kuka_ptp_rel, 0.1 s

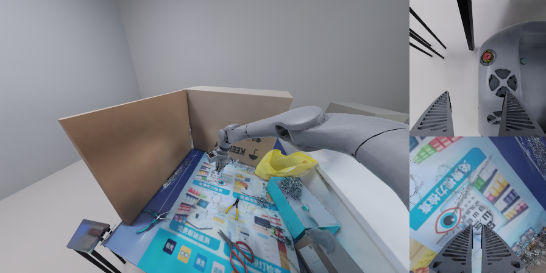R joints 43 -14 -126 -63 29 -17 48, 649 -79 51, 20 5 -98, 90 39 20, 19. L joints 106 3 -5 -97 -2 26 -5, 31 278 -290, 26 0 -97, 1 -100 1, 119. Base. Camera 46 23 667, 87 0 -49, 0 -100 1

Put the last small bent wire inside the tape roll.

R: PTP_REL {A1 0.95, A2 -0.42, A3 0.00, A4 -1.67, A5 0.23, A6 -0.91, A7 -0.11}
R: GRIP(19.0)
